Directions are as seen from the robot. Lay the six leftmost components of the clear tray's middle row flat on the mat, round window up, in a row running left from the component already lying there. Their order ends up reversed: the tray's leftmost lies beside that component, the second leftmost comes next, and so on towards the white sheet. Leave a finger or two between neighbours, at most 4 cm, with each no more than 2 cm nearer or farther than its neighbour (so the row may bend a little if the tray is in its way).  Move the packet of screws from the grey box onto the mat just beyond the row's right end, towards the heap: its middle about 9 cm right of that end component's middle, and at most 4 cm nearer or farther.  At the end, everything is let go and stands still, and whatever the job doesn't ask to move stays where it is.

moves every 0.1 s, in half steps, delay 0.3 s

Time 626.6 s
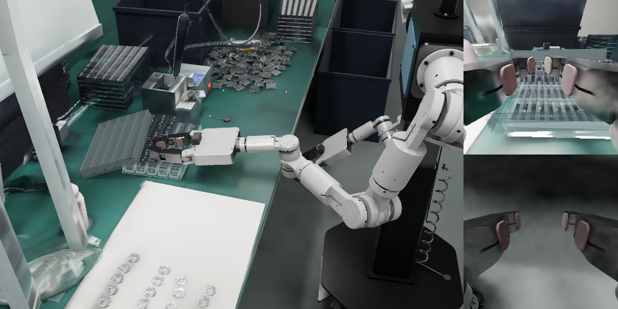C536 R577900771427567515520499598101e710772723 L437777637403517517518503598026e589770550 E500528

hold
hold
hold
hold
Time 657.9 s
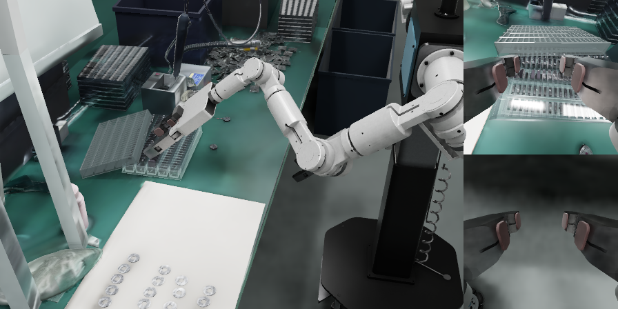C536 R576900771427567515520499598101e710772723 L436776644428568513514497599101e557733567 E500528

L500500500499500494500
L500498500500500490500
L498494500e485474499
Le491486494
L498500498
L498504500
hold
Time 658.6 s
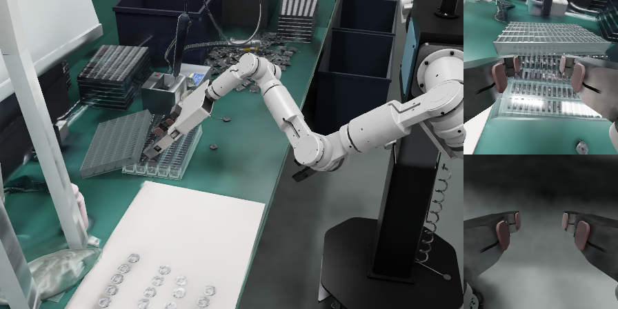C536 R576900771427567515519499598101e710772723 L437776644431571513514496599101e556730567 E500528

hold
L500498498
L502498500500500498500
Le491486498
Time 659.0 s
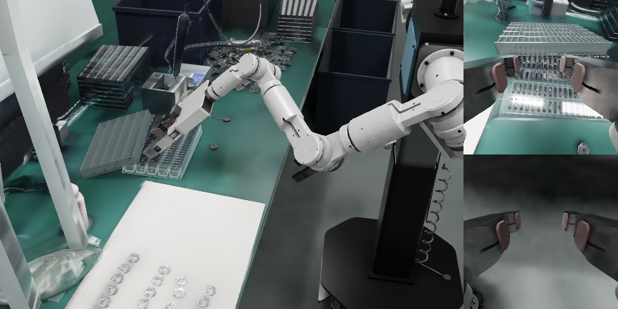C536 R576900771427567515519499598101e710772723 L436776644431571513514496599101e555729567 E500528

Le493488495
L498500498
L496502499
hold
hold
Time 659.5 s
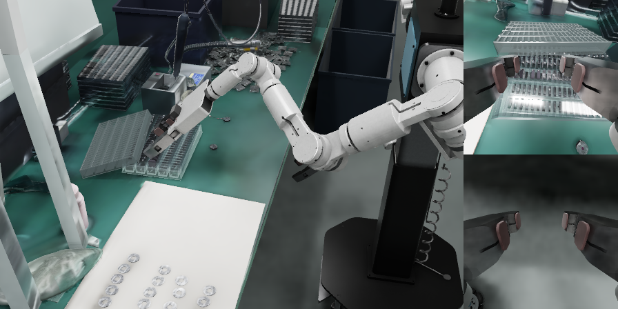C536 R576900771427567515519499598101e710772723 L437776644431572513514496599101e555728566 E500528

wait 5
L502500498
L498496498
L492492502
L490488502
L490486502
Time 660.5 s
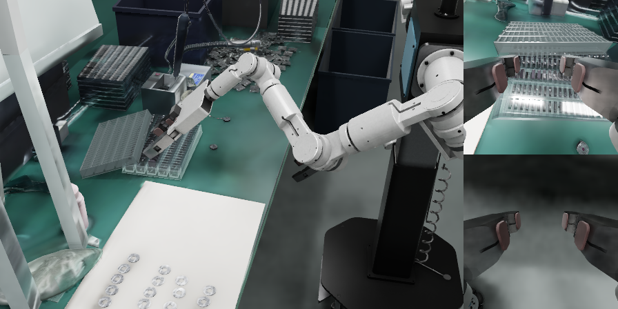C536 R576900771427567515519499598101e710772723 L436776644431572513514496599101e554728566 E500528

L492486502
L492486502
L500484492501500514492
L509482482503500528492e523576440
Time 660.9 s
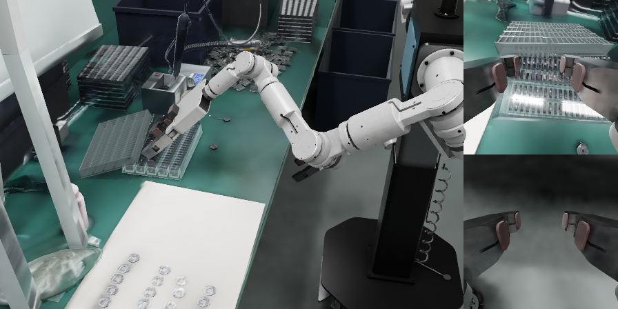C536 R576900771427567515519499598101e710772723 L435775643432572512513496599101e554728566 E500528

L514494477504502530490
L515502474502502530492
L509502482502502518500e540564474
L509510482499502516489e547564482
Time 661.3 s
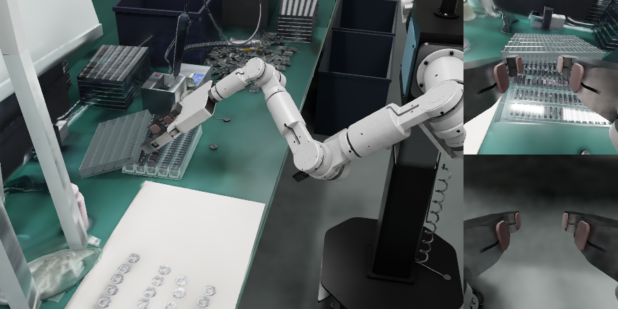C536 R577900771427567516520499598101e710772723 L435771641421560513514496599079e557736560 E500528

L508506480500502522488
L507508486499502516500
L505508485499502515484e544546483
L505506483499502516485e550550484
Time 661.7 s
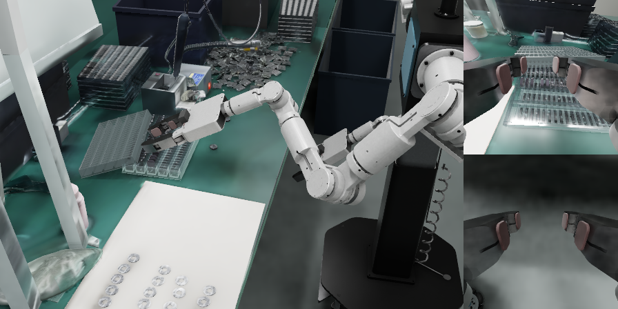C536 R577900771427567515520499598101e710772723 L436769638412544516516498599069e566750552 E500528

L507514482499500515500
L505512485498502513505
L502508489500502508500
L502506489499500506485e534526497
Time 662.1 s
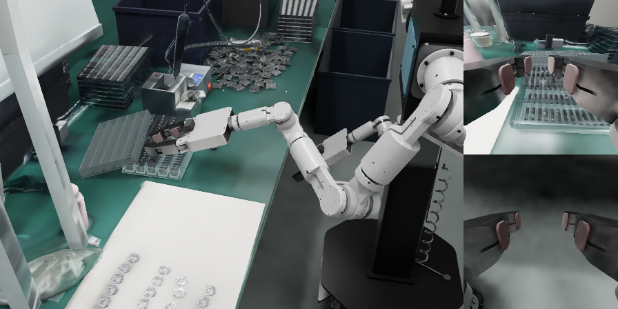C536 R576900771427567515520499598101e710772723 L436771633407534515516501599051e574759547 E500528

L502504491500502510484e541530500
L504510491500502510500
L504510489498500509500
L502506491500500508505
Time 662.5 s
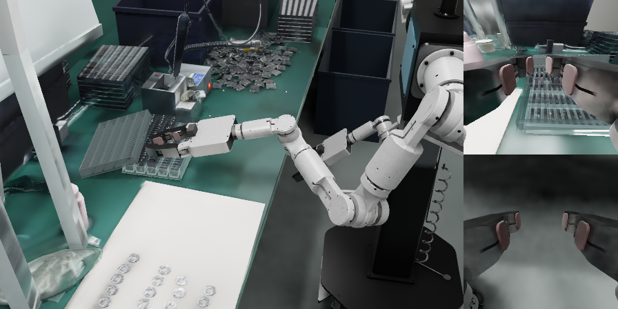C536 R576900771427567515520499598101e710772723 L437770632405525517518502598032e580764543 E500528

L501502494500502508500
L501504494
L501504496500500502500e517510503
L500504500500500502495e518510509
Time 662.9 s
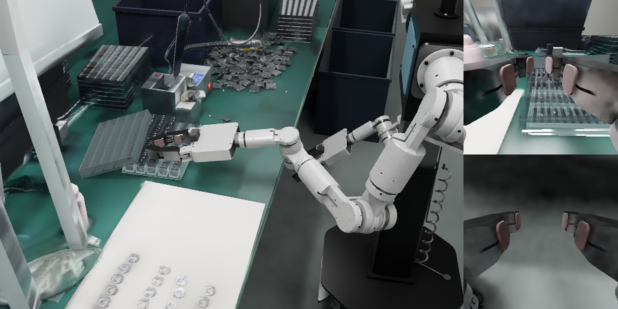C536 R576900771427567515520499598101e710772723 L437771630403520517518504598037e584767542 E500528

L502508500
L502506500
L500504500500500500505
L500504500500500502505
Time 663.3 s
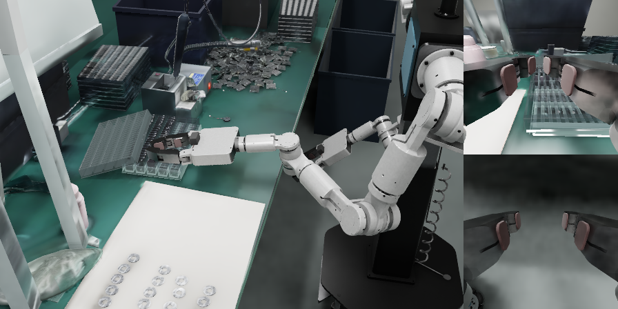C536 R576900771427567515520499598101e710772723 L437772628403519517518504598025e586768541 E500528

L500504500
L500506500
L500504500
L502506500
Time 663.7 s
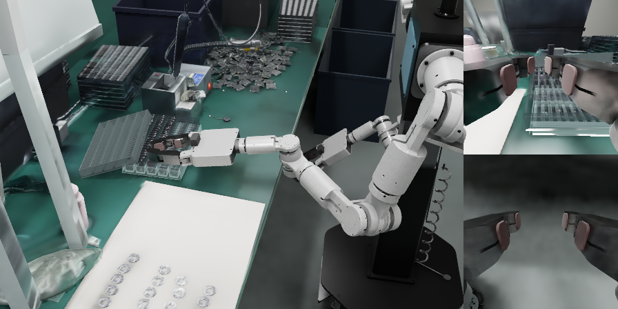C536 R576900771427567515520499598101e710772723 L437773628403518517518504598029e587769541 E500528

L502506500500502500505
L500504500500502500505
hold
hold
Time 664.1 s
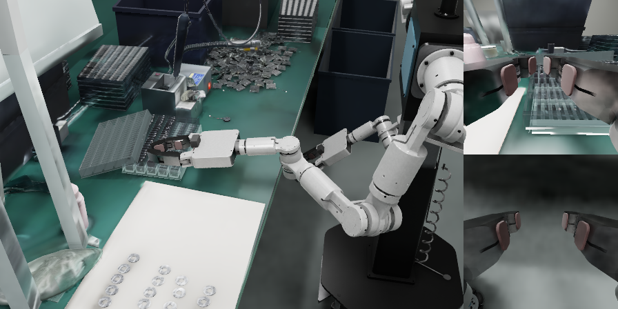C536 R576900771427567515520499598101e710772723 L437774628403518517518504598032e587769541 E500528

hold
hold
L500500502500500500505
hold
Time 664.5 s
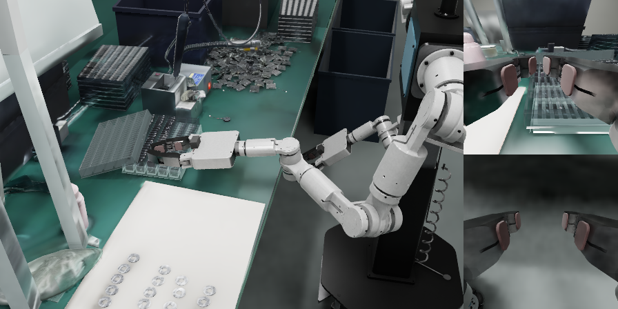C536 R576900771427567515520499598101e710772723 L437775628403518517518504598025e587769540 E500528

hold
hold
hold
L500500500500500500505
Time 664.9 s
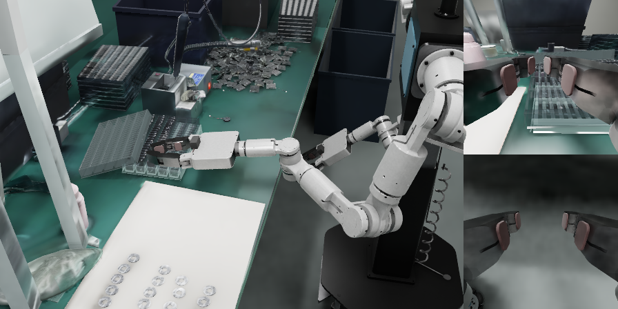C536 R576900771427567515520499598101e710772723 L437775628403518517518504598025e587769540 E500528

hold
hold
hold
hold
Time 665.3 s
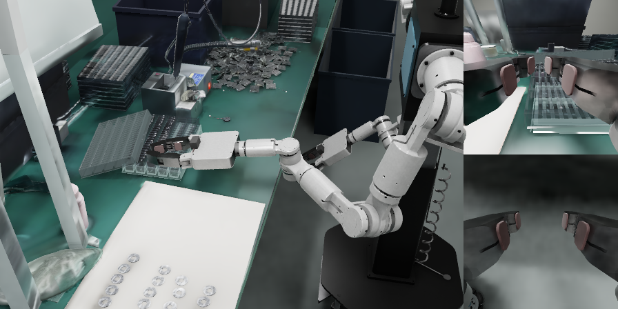C536 R576900771427567515520499598101e710772723 L437775628403518517518504598031e587769540 E500528

L500500500500500500505
L500500500500500500505
hold
hold
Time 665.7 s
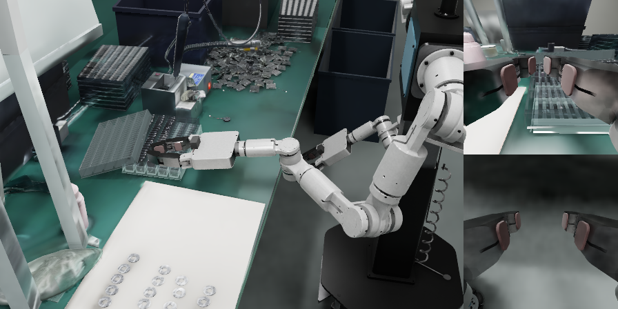C536 R576900771427567515520499598101e710772723 L437775628403518517518504598032e587769540 E500528

hold
hold
L500500500500500500505
L500500500500500500505
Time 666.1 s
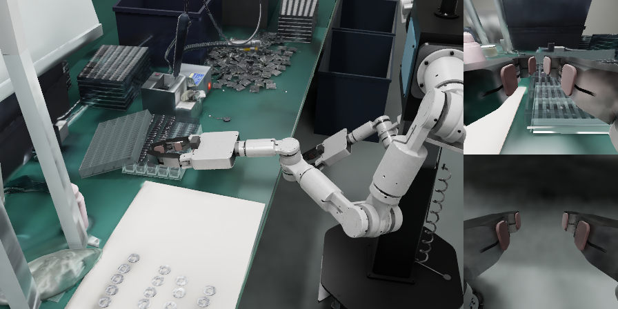C536 R576900771427567515520499598101e710772723 L437775628403518517518504598025e587769540 E500528

hold
hold
hold
L500498500500500500505
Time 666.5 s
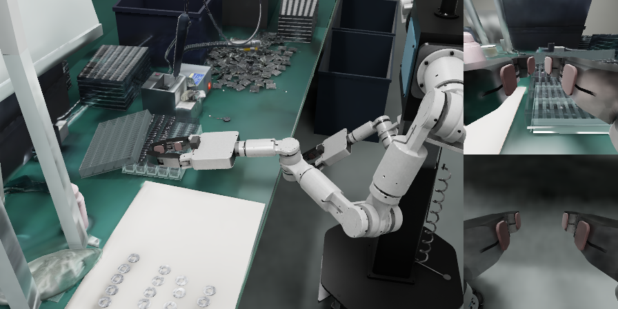C536 R576900771427567515520499598101e710772723 L437775628403518517518504598029e587769540 E500528

L500498500500500500505
hold
hold
hold
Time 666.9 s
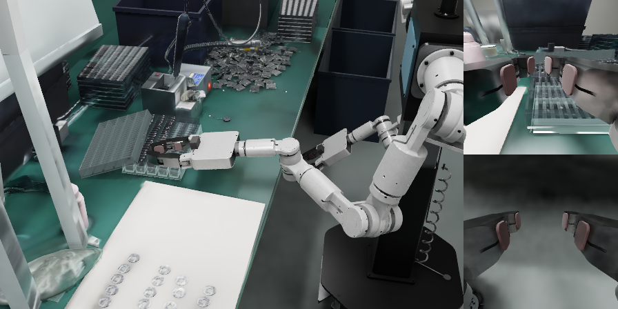C536 R576900771427567515520499598101e710772723 L437775628403518517518504598029e587769540 E500528

L500500500500500500505
hold
hold
hold
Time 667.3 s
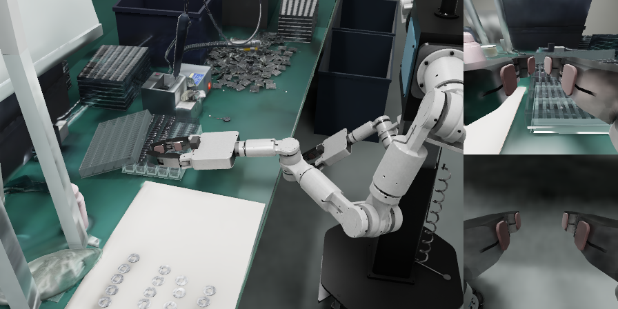C536 R576900771427567515520499598101e710772723 L437775628403518517518504598033e587769540 E500528

hold
L500500500500500500506
hold
hold
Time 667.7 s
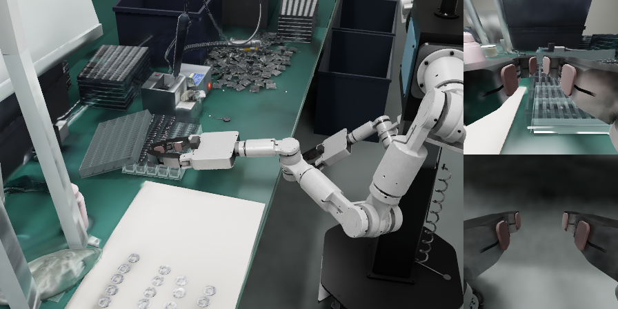C536 R576900771427567515520499598101e710772723 L437775628403518517518504598031e587769540 E500528

hold
hold
L500500500500500500506
hold
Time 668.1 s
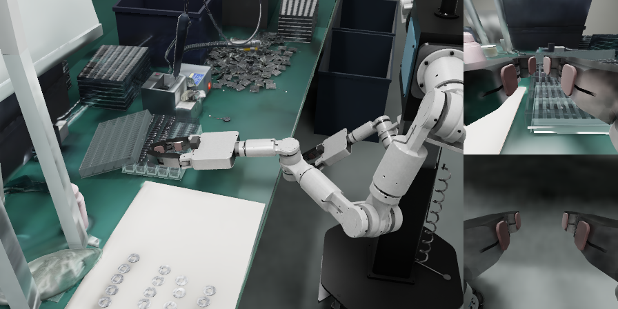C536 R576900771427567515520499598101e710772723 L437775628403518517518504598024e587769540 E500528

hold
hold
L500500500500500500505
L500498500500500500505
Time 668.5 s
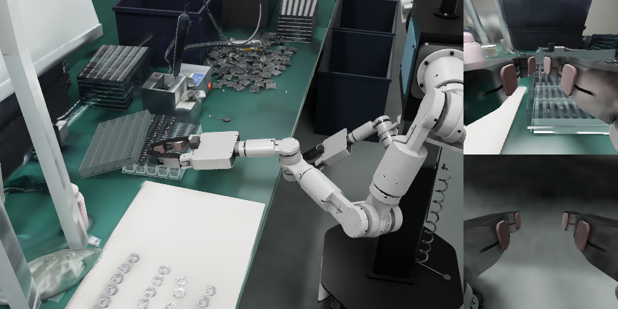C536 R576900771427567515520499598101e710772723 L437775628403518517518504598025e587769540 E500528

hold
hold
hold
hold
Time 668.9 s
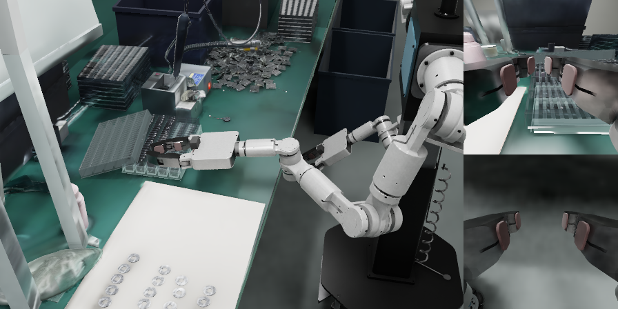C536 R576900771427567515520499598101e710772723 L437775628403518517518504598029e587769540 E500528

L500500500500500500505
hold
hold
hold
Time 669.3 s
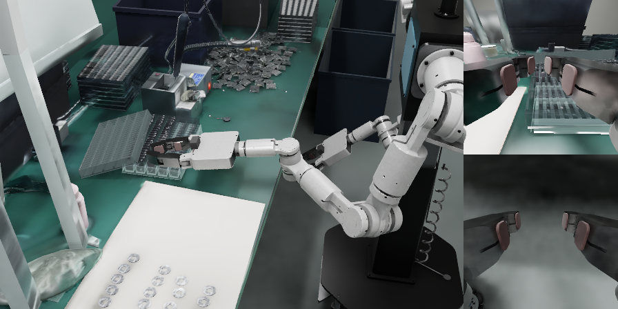C536 R576900771427567515520499598101e710772723 L437775627403518517518504598033e587769540 E500528

hold
L500500500500500500505
hold
hold
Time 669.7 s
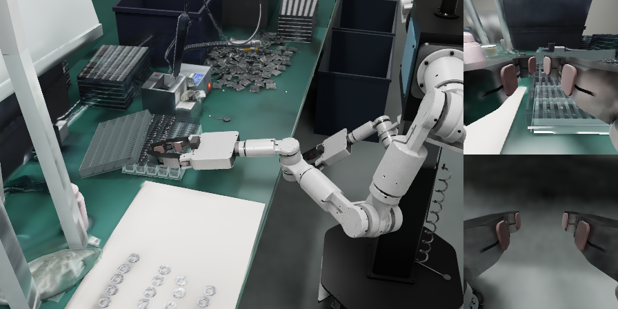C536 R576900771427567515520499598101e710772723 L437775627403518517518504598033e587769540 E500528

hold
L500500500500500500506
hold
L502492510501500494532
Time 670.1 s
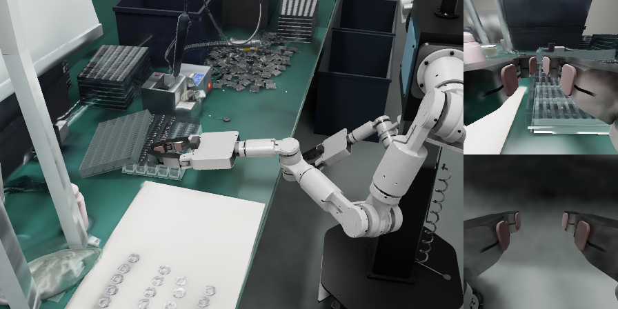C536 R576900771427567515520499598101e710772723 L437775627403518517518504598032e587769540 E500528

L502484518501498485535
L502476522503498483510
L503474524503500485500
L501484524501500485524
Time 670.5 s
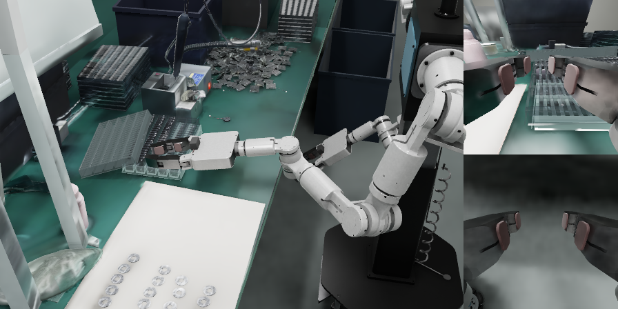C536 R576900771427567515519499598101e710772723 L437776628404524516517504598065e586768542 E500528

L499492525501498485524
L499492525501498485505
L500494522502500487500
L500492518500500492500
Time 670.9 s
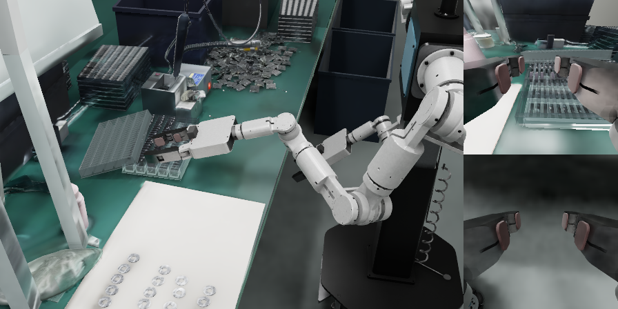C536 R576900771427567515519499598101e710772723 L438773633408535515517501599086e581764550 E500528

L501496516500500490520
L501498514502498489520
L500498512500498492505
L501498514500500492500
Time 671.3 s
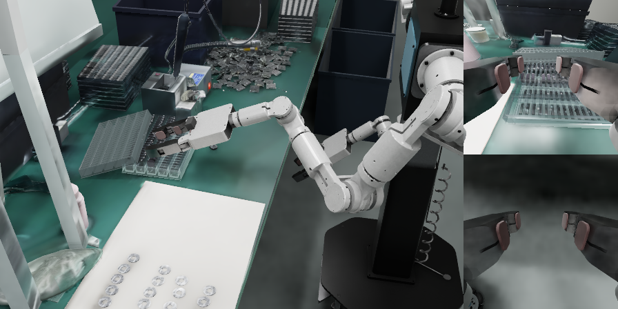C536 R576900771427567515519499598101e710772723 L438772638411543516517499599096e576760557 E500528

L500498512500500492500e475474507
L502498510501500494500e474474503
L502496510501500494500
L499498506499498494500
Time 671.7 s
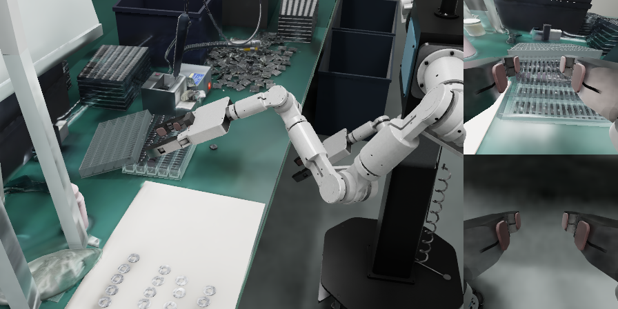C536 R576900771427567515519499598101e710772723 L439772641414549515516497599100e573755561 E500528

L501500506
L503500506501500496500e487486496
L503502504e484484493
L501500504
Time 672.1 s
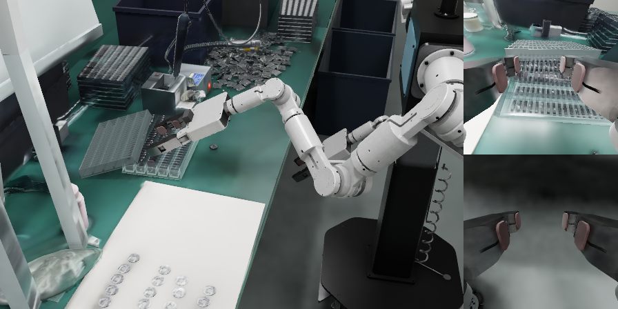C536 R576900771427567515519499598101e710772723 L439772642416552515515497599102e570752562 E500528

L503502504500500498500
L503502504
L500500502500500498500
L503502504499500496500e488486500
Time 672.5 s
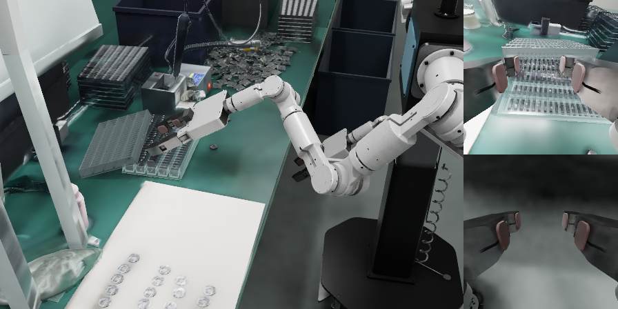C536 R576900771427567515519499598101e710772723 L439773642417554515515496599101e568750563 E500528

L503500504e488486500
L500498502500498498500
L498500500
L496498501
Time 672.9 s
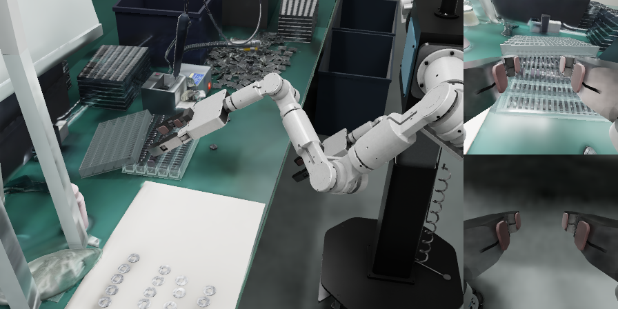C536 R576900771427567515519499598101e710772723 L440773644418556515515496599100e567749563 E500528

L496498501
hold
hold
hold
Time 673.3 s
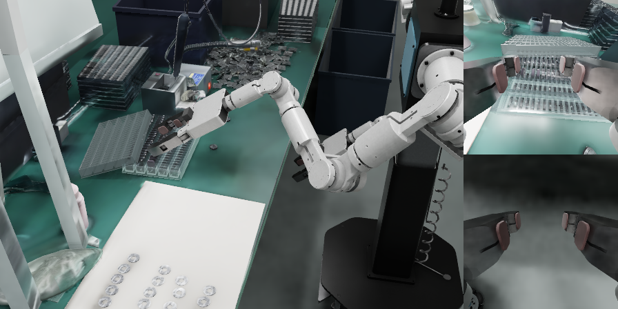C536 R576900771427567515519499598101e710772723 L440773643419556513514496599101e566747564 E500528

hold
L496502499
L494504499
L494504499
L495504497
L498502498
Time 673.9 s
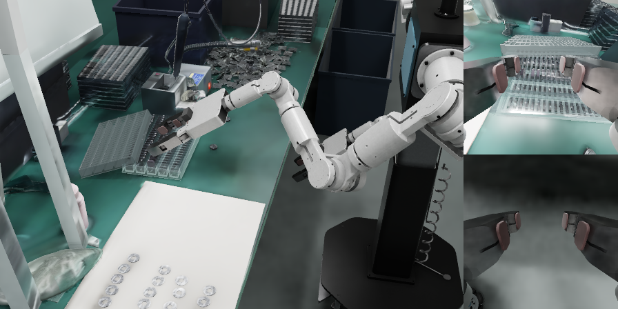C536 R576900771427567515519499598101e710772723 L439774644419556514514496599101e566747564 E500528

L498502500
L500504500e496498489
L500506498e496500489
L498504498
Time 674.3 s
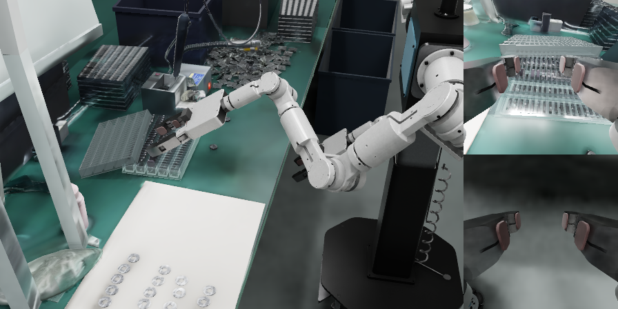C536 R576900771427567515519499598101e710772723 L439774644419556514514496599101e566747563 E500528

L500504500
L500506500
L500506500
hold
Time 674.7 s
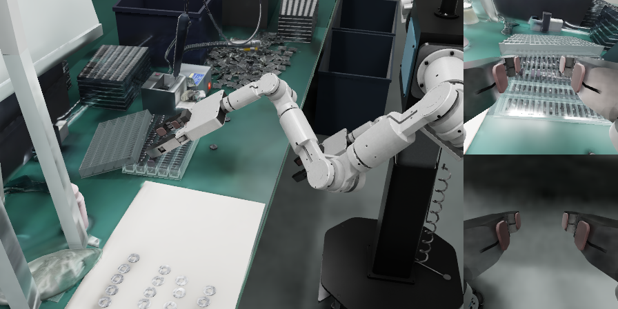C536 R576900771427567515519499598101e710772723 L438775644419556514514496599101e565747563 E500528

L500502500
L500504500
hold
hold
hold
